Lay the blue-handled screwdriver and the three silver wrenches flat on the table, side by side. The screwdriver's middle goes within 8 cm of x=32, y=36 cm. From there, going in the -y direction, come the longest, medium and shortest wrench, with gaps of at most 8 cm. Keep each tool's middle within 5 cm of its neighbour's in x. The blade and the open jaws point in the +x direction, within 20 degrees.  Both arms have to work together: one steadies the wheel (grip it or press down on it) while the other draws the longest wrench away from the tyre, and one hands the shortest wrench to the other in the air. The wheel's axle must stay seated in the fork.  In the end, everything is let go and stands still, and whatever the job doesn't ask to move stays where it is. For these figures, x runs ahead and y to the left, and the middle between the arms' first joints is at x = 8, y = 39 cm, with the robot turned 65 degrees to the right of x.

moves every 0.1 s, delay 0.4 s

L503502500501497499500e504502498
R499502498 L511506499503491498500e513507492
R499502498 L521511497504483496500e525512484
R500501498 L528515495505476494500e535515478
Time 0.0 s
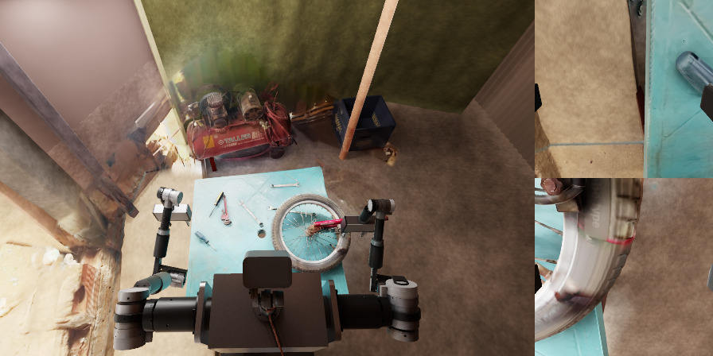C557 R605833380499600499600501502082e618820319 L394835394499600497600501502082e390816327

L530516492505471493500e542515472
L529515489505468492500e545513469
L525514488504468491500e544510468
L520512487502472492500e539506472
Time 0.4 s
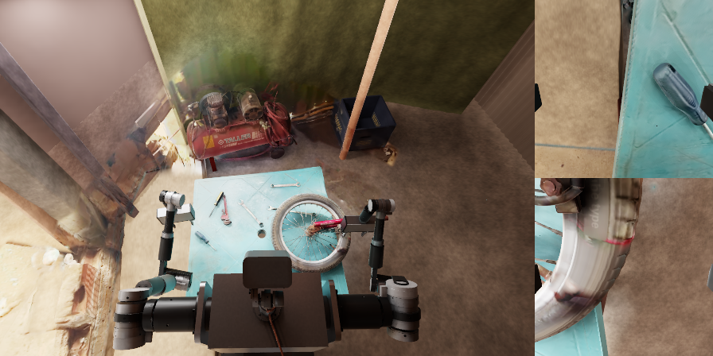C557 R605833380499600499600501502082e618820319 L402838394505600504596494528082e399819322

L513508489501478494500e530503479
L508505492500487496500e518501487
L502502496500496499500e506501494
hold
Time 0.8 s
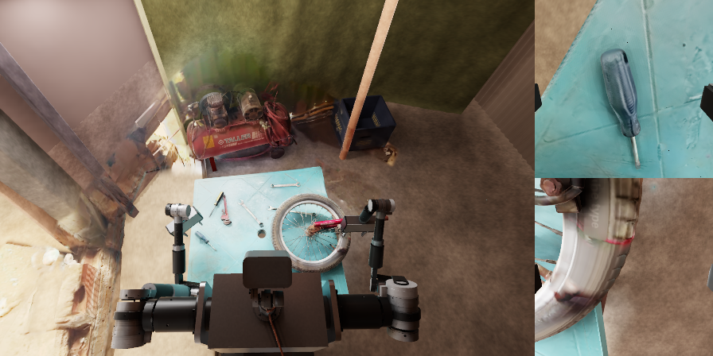C557 R605833380499600499600501502082e618820319 L413844390512598514571481568082e416824311

hold
hold
hold
L500506500500500500462
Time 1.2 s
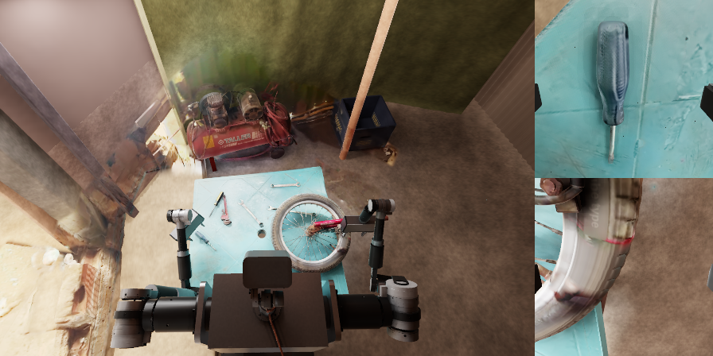C557 R605833380499600499600501502082e618820319 L415845388514598516561479576082e422824307

L502512501500501500462
L502514500500501500488e481506491
L502512500e476506492
L499513500
L500514501
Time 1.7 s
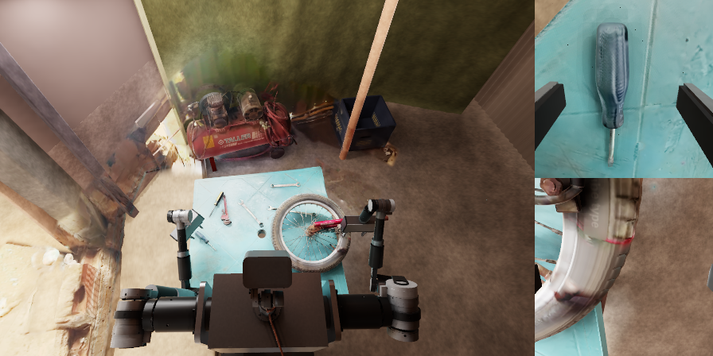C557 R605833380499600499600501502082e618820319 L415847389514598517562478576047e421825305

L500514500
L500514500e482503493
L501512500e479503495
L498510500
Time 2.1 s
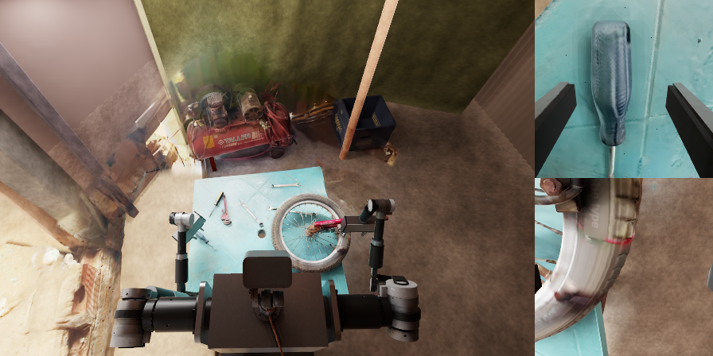C557 R605833380499600499600501502082e618820319 L416854389514598517562478576046e415827302

L500509500
L500507500
L500505500e489501499
Re506499500 L500503500500500501460e489501500
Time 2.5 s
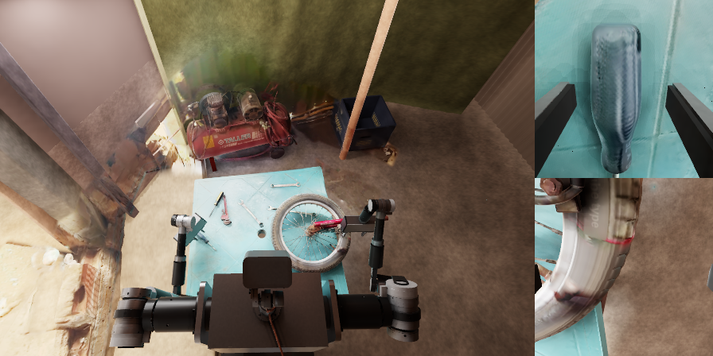C557 R605833380499600499600501502082e618820319 L416858390514598517562478576046e411827299

Re506499500 L498501500500501501460
L499500500500501500476
L499500500500500500476
L500500500500500500476
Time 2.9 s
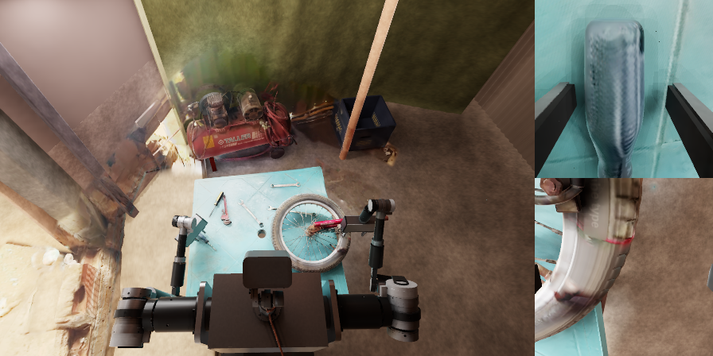C557 R605833380499600499600501502082e618820319 L416860390513598516562479576025e409828299

R500498500 L500496500
R500496500 L499494499
R500493501 L499490500
R500491501 L500487500
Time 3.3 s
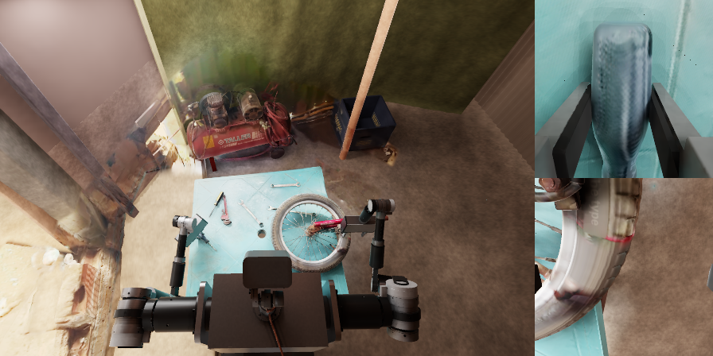C557 R605833380499600499600501502082e619820319 L417860390514598516562479575025e408828299

R500491501 L500486500
R500491500 L499486500e493499507
R500490500 L499486500e492498508
R500493501 L499490500
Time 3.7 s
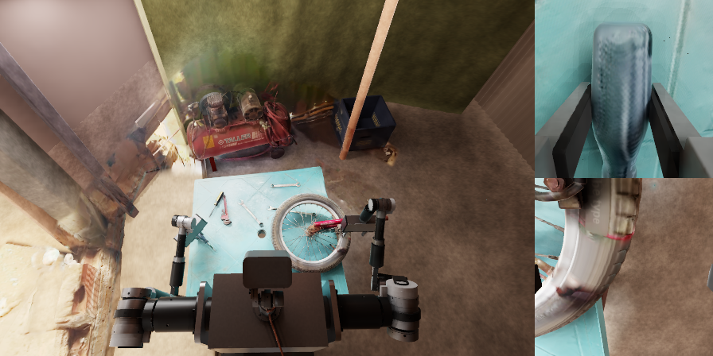C557 R605831380499600498600501502082e619819321 L416857389513598516562479575025e408828300

R500497501 L500495501
hold
hold
hold
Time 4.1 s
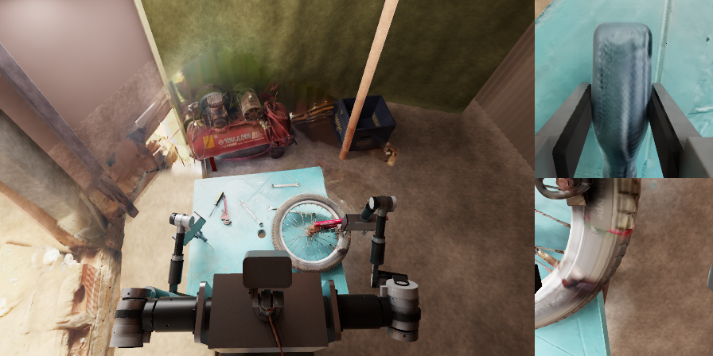C557 R605828380499600499600501502082e619818323 L416852388514598516562479575025e406827302

hold
L501500499500501500490e500500500
L506501498499505500490e500500501
L513501495499510501490e501500501
L518501492499515501490e501500500
L523501489499520501490e501500501
L527501487499524501490e502500501
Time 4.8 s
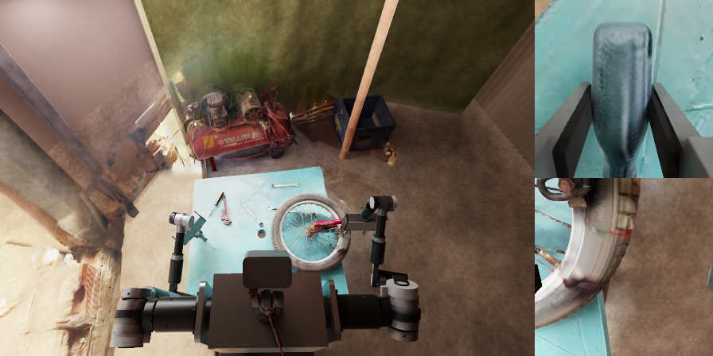C557 R605827380499600499600501502082e619818323 L417852388514598515564479574025e406827303

L531502483499528501490e502500501
L533502480499531501490e502500502
L534502476498534501490e503500502
L534501474498536500490e503500503
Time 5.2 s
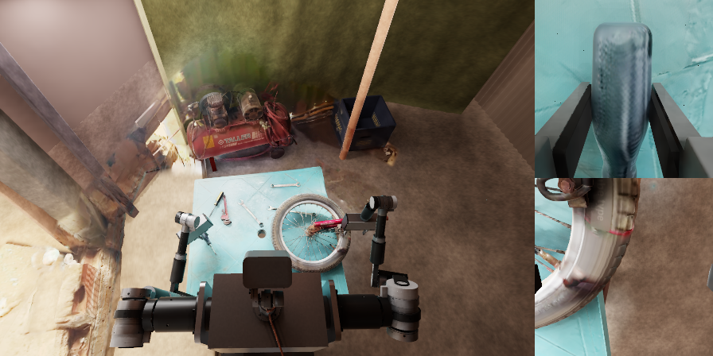C557 R605827380499600499600501502082e619818323 L426851385516598510584481552025e407827304

L534501471498538500490e503500503
L532501468498539500490e503500502
L530501466498540499490e504500502
L527500465498541499490e504500502
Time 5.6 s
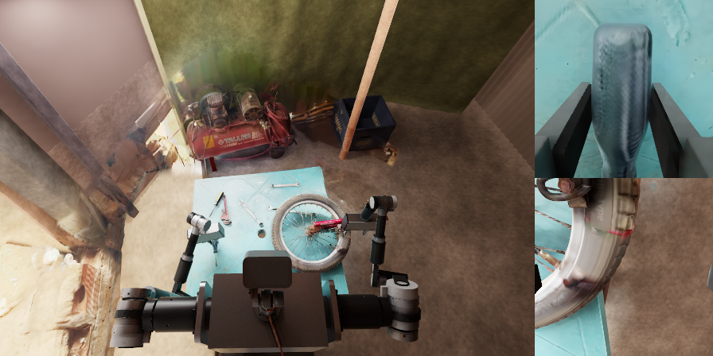C557 R605827380499600499600501502082e619818323 L441852375517599499599483504025e408827305

L525500464497541499490e505500502
L523500463497541498490e505500502
L519499463496540498490e504500501
L515499464496538498490e504500501
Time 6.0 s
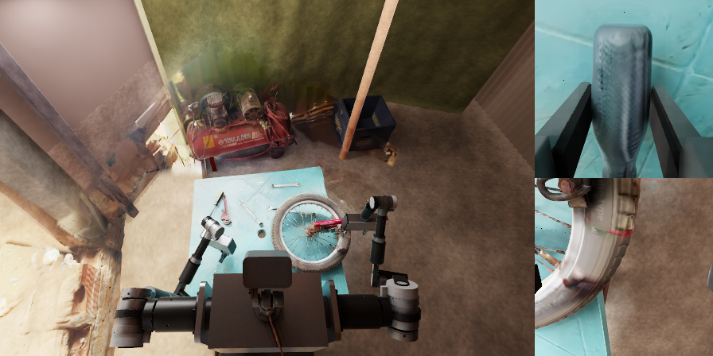C557 R605827380499600499600501502082e619818323 L454852360512598486582482446025e409827305

L512499467496536498490e504500500
L509499468496535498490e504500500
L507499471496532497490e503500500
L505499474496529498490e503500500
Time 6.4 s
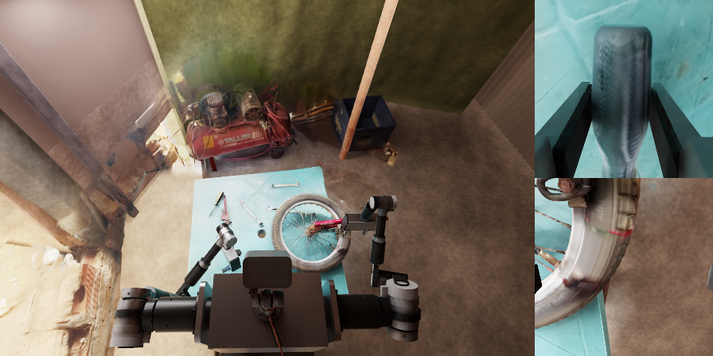C557 R605827380499600499600501502082e619818323 L463852345503597475536476410025e411827306

L503498478496525498490e504500500
L502498481497521498490e503500500
L502499485498517499490e502500500
L501500489498512500490e502500500
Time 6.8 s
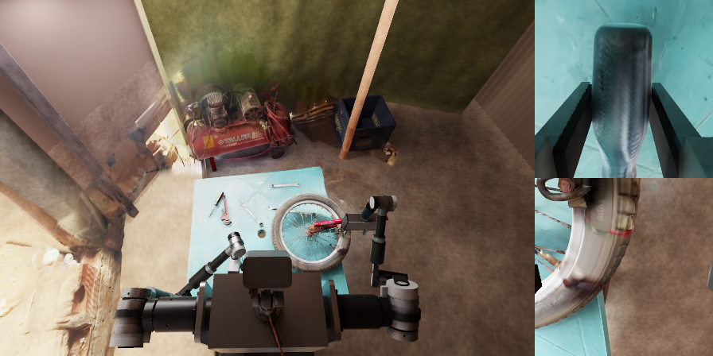C557 R605827380499600499600501502082e619818323 L466852332492595471488470405025e413827307

L500500494498506500490e501500500
Le500500500
hold
hold
